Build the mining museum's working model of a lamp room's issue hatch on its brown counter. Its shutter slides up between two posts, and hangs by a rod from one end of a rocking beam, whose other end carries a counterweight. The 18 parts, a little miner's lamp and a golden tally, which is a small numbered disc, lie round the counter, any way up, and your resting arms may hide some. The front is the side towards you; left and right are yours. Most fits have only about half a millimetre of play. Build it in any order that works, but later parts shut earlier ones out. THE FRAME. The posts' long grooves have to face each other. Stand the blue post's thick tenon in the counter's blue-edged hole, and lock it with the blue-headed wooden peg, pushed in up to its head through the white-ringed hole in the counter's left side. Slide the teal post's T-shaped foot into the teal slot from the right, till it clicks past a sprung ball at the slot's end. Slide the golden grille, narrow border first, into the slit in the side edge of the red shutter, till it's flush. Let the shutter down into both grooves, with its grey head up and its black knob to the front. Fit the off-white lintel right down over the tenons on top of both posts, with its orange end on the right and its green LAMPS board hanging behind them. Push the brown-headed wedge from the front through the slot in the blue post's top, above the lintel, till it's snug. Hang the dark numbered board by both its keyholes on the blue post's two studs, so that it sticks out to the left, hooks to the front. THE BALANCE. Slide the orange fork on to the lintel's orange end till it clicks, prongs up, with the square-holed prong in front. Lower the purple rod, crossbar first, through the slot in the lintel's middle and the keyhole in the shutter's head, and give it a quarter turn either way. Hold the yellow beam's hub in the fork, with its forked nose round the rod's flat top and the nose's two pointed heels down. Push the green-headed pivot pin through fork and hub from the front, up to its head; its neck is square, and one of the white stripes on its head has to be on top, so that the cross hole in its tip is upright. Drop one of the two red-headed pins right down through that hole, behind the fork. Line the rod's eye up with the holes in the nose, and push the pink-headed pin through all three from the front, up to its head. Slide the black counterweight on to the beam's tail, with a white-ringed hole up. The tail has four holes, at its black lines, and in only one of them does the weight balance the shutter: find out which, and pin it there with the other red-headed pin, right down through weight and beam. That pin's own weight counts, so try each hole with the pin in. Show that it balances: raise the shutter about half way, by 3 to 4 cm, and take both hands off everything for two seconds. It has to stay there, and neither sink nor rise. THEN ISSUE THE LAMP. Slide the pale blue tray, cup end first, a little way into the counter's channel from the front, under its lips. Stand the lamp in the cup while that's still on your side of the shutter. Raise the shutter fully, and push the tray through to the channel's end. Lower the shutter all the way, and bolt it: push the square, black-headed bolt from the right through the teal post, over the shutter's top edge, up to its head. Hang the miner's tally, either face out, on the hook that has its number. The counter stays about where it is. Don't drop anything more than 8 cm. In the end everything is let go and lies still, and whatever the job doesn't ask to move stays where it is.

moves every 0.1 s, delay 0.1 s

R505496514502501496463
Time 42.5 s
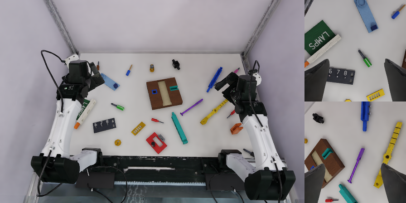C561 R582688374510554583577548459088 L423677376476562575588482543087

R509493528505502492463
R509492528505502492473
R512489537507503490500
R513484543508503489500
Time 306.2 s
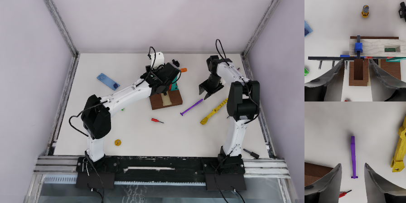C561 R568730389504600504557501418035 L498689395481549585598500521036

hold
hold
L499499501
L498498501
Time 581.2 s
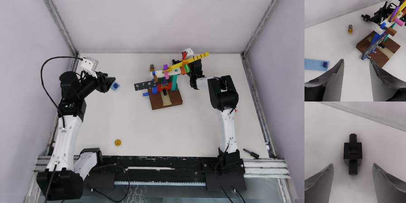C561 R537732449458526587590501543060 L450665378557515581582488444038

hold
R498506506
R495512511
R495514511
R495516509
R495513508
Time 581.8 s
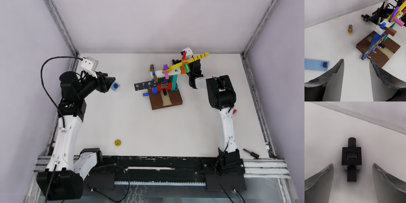C561 R536735452458525587590501543060 L450665378557515581582488444038

R495509510
R495508508
R497510504
R498511503
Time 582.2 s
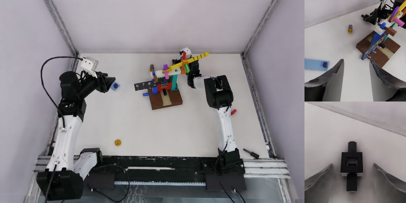C561 R534737456457523587590500544060 L450665378557515581582488444038

R498511504
R498511505
R498512504497500499500
R499511501496500499500
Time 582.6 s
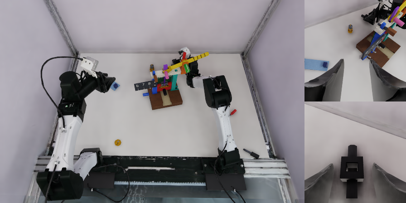C561 R533738458457522587590500544060 L450665378557515581582488444038

R500510498496500499500
R501509497496501499500
R501507497497501499500
R501507497497501499500
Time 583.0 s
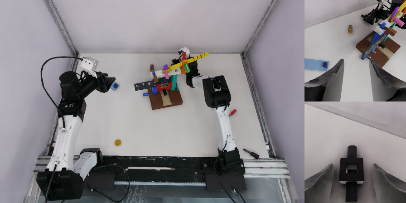C561 R533739458457523587590500544060 L450665378557515581582488444038

R500507498
R500506498
R500504498
R501503499
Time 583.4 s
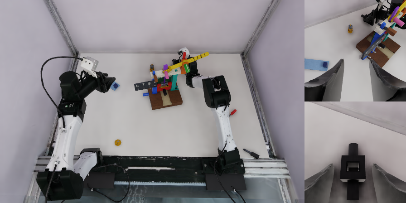C561 R532740458457525587590501544060 L450665378557515581582488444038

R502502500
R502501500
R502501500
R502501500
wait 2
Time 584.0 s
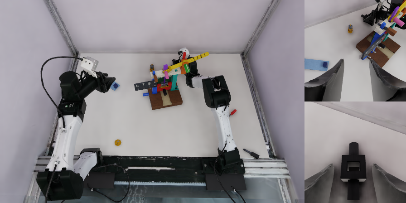C561 R532740458457525587590501544060 L450665378557515581582488444038

R500500500500500500460
R500500500500500500460
R500500500500500500460
R500500500500500500467
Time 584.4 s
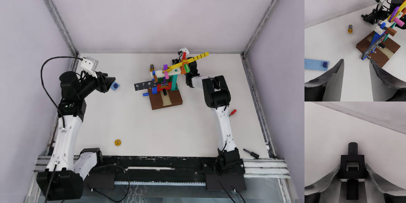C561 R533740458457525587590501544034 L450665378557515581582488444038

R500500500500500500467
R500500500500500500467
R504492499499500501490 L505503509495494498463
R507485499498501502490 L509506518490488495463
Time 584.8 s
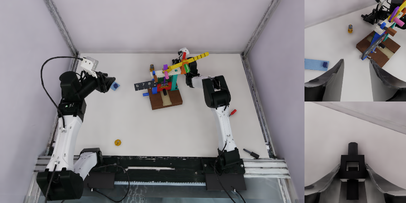C561 R532740458457525587590501544034 L450665378556515581583488445031

R519477499498503504490 L519508524486484493476
R529469499498506507490 L527505526485483492500
R534466499498507507490 L523503522488483493500
R544464501498509509490 L523502518489482494500
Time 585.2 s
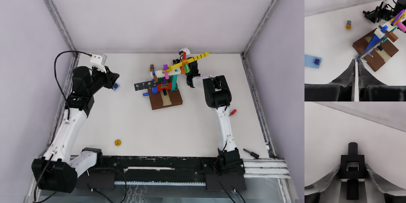C561 R535740457459527587591504542034 L458669384550524583586478454000

R549463503500511510490 L524500516491481495500
R551461503501512511490 L531500515491481495500
R536462503503509509490 L520499512494484496500
R536460503504509510490 L518501509495482497500
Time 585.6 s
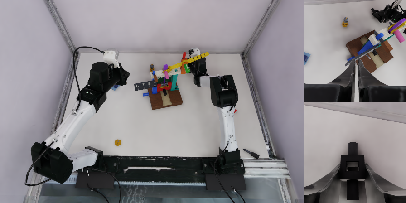C561 R551739456467530590594513530034 L471672388540532586590471468000

R537458501504509512490 L518501507496479498500
R542456499504510513490 L528500505496478498500
R548452498504511516490 L535503501497477499500
R551449497505511517490 L531506499499474501500
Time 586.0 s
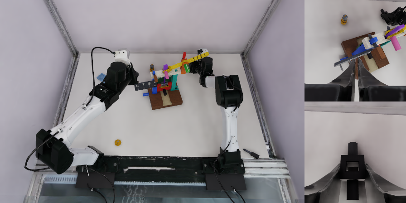C561 R561739455473531591595522520034 L481674388528537589594470483000

R544446497506510517490 L525505497500474502500
R535441496508508518490 L523506494502476504500
R527437495509506520490 L522506491504478506500
R521433495511504519490 L520507490505481507500
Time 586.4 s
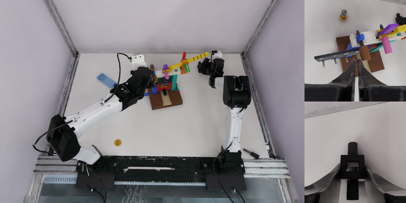C561 R576738451481533592593536506034 L493678386511538592597474499000

R521426493512504522490 L515512490506481511500
R515428498514502517490 L503507495505484509500
R517423496514502519490 L499509496506482512500
R510429501515500514490 L495502498505486508500
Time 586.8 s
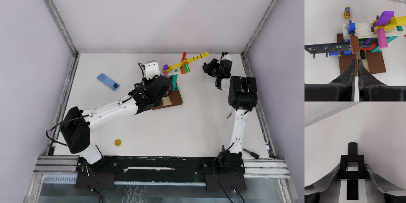C561 R582734447483533593587550499034 L500684383499536593598483508000

R510427494514500518490 L503505497506488511500
R512424490514501521490 L509511496506490513500
R509429492514500517490 L507508497505492511500
R511424490515500519490 L500508503504492510500
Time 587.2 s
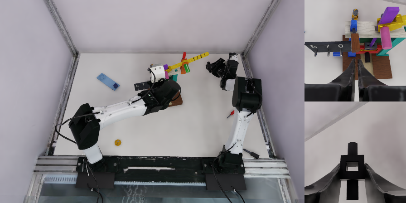C561 R586729444482530594577563495034 L502688383488532594598491516000

R510420489515499521490 L491504511504491508500
R505429489514498517490 L489498511504492506500
R506426486514498519490 L492496509504494504500
R505424484514498521490 L492494505503495504500
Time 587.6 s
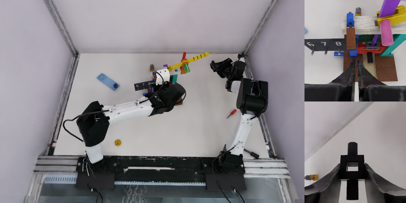C561 R590721440480526595564576493034 L503692384483530594598497519000

R504423477512497524490 L493492503503496503500
R503429483513497518490 L493493502503496504500
R502427482513496519490 L493493502503496504500
R499428479512495520490 L494493502502497503500
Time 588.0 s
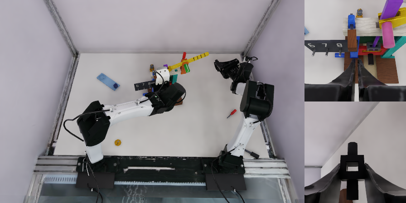C561 R593713435478521595547588492034 L503691385481529594598497520000

R497429472510494524490 L496495502501498502500
R495427470510494525490 L498498501
R492424470510493526490
R480425473510490524490 L499503499
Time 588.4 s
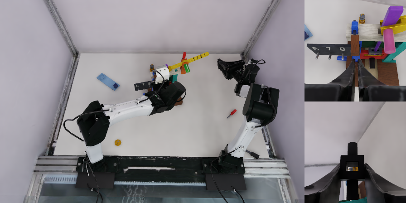C561 R593705428473516595526596491034 L502689385479526594597498522000

R471429476510488522490 L500503499
R473439482510490516490 L500503499
R471446485510490511490 L500502499
R470452487510491508490
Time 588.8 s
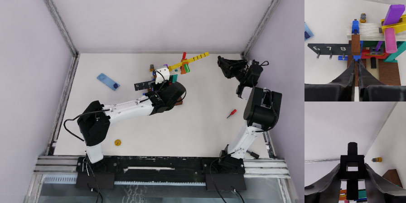C561 R589694424466509594505600492034 L502690385478527594597499523000

R469454488510491506490
R472455488511492504490
R481456489511494502490
R484459489511495501490
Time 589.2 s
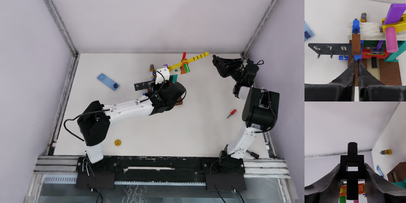C561 R582691423460507592498600491034 L501690385478527594597500523000

R486461488511496500490
R485463488511496500490
R484464488511496500490
R485464489511496500490
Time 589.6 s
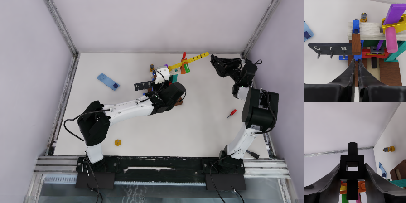C561 R579690422458507591497600491034 L501690385478527594597500523000

R486463489511497499490
R488463490511497499490
R491463490511498499490
R494464491511498499490
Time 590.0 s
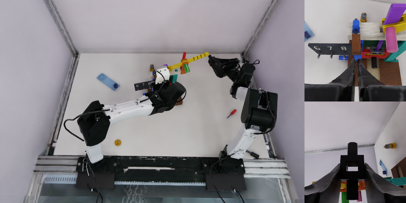C561 R576690421456506590497600491034 L501690385478527594597500523000

R496466492511499499490
R496467492511499499490
R496466492511499499490
R496468493510499499490
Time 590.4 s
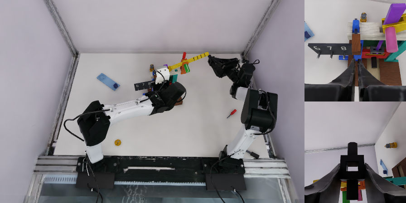C561 R575688420456505590497600493034 L501690385478527594597500523000

R497475496508499499490
R498488498504499500490
hold
R500506502
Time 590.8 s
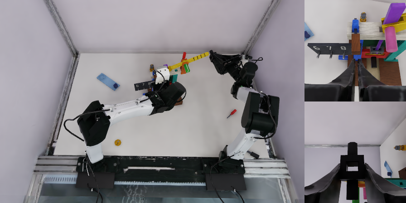C561 R575679419456496590498600503034 L502690385479527594597500522000

R500507502
R500507502
R500507502
R501506502
R501507502
R501506502
R501506502
R501505502
R501503501
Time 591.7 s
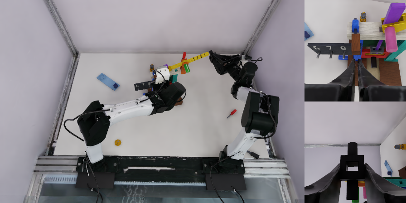C561 R574680419455497589497600502034 L502690385479527594597500522000

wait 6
L499500502
L499500504
L499500506
L498500508
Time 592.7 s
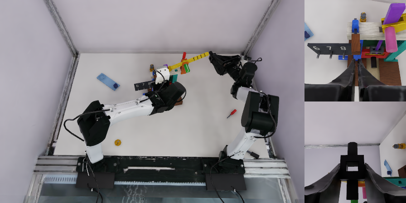C561 R574681419455498589497600500034 L501690385479527594597499522000

L498500508
L499500507
L500501506
L500501506
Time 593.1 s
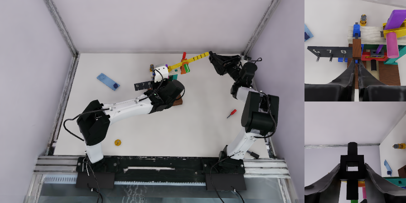C561 R574681419455498589497600500034 L501689387478527594597498523000

L500502506
L500502507
L499502507
L498502506
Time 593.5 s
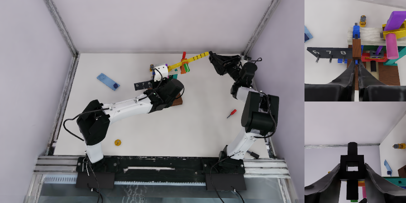C561 R574681419455498589497600500034 L500689388479527594597498523000

L498501506500499502500
L497501506
L497501506
L497501506
L497501506
L497501505
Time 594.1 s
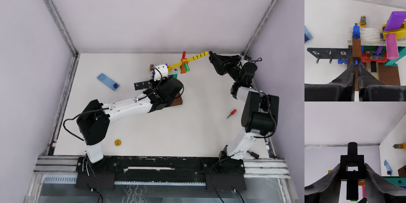C561 R574681419455498589497600500034 L500689389479527594597498522000

L498501505
L498501505
L498501504
L500500500500500500500
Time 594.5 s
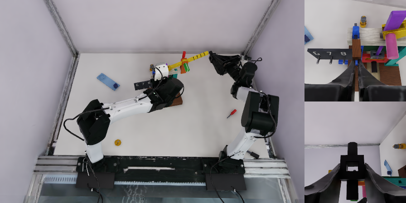C561 R574681419455498589497600501034 L500689389479527594598500522000

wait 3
L499503491499499501500
L498506482498498502500
L504501475497500504500
L511495469496502506500
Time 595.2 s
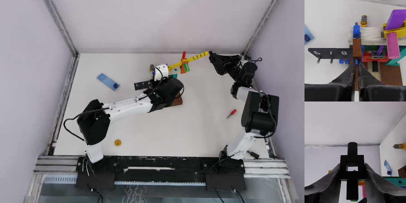C561 R574681419455498589497600501034 L499690388477529593597502523000

L521476485499502502500
L528462501500502499500
L524467513501500498540
L517479514500499500540
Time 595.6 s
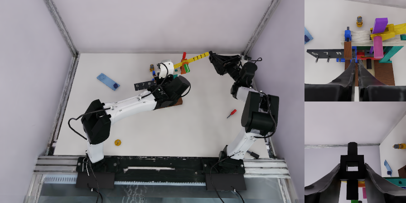C561 R574681419455498589497600501034 L507681388480528594598500521004

L510495509498500502533
L507502506497501503500
L507501503498501503500
L507500499498502502500
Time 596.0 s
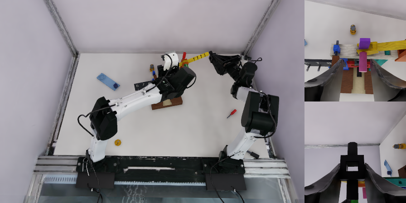C561 R574681419455498589497600501034 L511677394478527594597497523041

L508500498498502502500
L507503498498502502500
L507506500498502502500
L507507501497502502500
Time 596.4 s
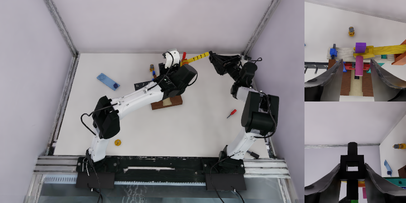C561 R574681419455498589497600501034 L512676396478527594597496524041

L508506501498502502500
L508503500498503501500
L506503496498503501500
L506501494498503501500
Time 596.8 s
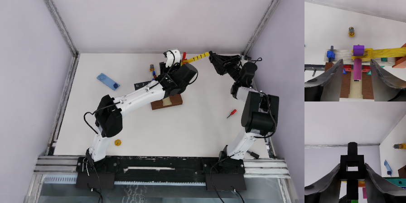C561 R574681419455498589497600501034 L512678398478528593597498524041

L506501494
L506500493
L506502493
L505502494
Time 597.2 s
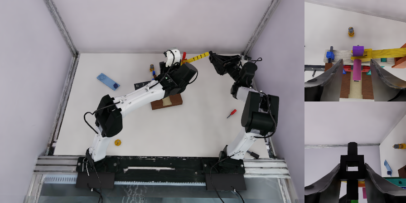C561 R574681419455498589497600501034 L513678398478528593597498524041

L502501496
L502501496
L502500496
L503500497
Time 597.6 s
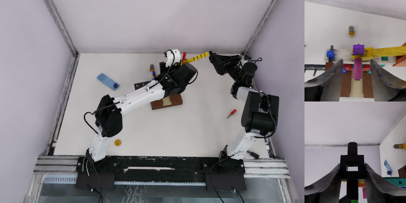C561 R574681419455498589497600501034 L512678398478529593597499523041

L503499497
L503499498
L502499498
hold
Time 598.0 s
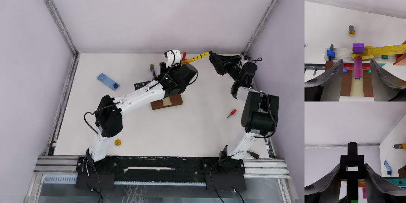C561 R574681419455498589497600501034 L513678397479529593597500522041

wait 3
L501498505502500499500
L502498509503501498500
L501499514503501499500
L499503516
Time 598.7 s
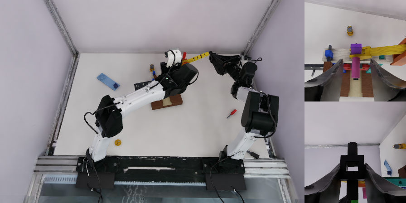C561 R574681419455498589497600501034 L514677398480527594598497521041

L496506515
L495510514
L493513515
L492515516500499503500
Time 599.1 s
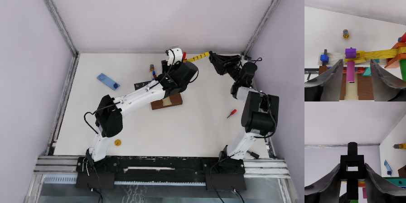C561 R574681419455498589497600501034 L515676400482526595598495520041

L491516515499499503500
L491517514499499503500
L492515513499499503500
L493514510499499503500
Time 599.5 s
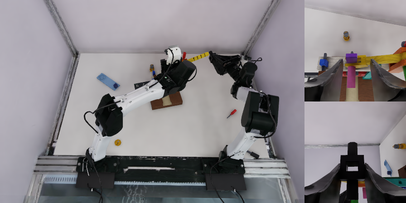C561 R574681419455498589497600501034 L514677402482525595598496520041

L493514508499499503500
L494514507498499503500
L494513507498499503500
L494512507498499503500
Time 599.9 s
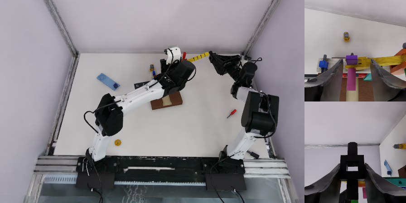C561 R574681419455498589497600501034 L514678403482525595598496520041

L494511506498499503500
L494510506
L496507503
L499505501
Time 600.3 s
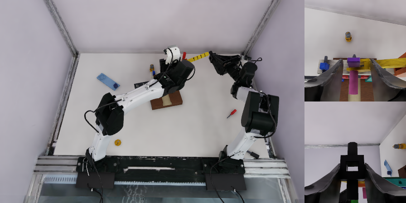C561 R574681419455498589497600501034 L513680404480526594598498521041

hold
hold
hold
L500499500501500499460
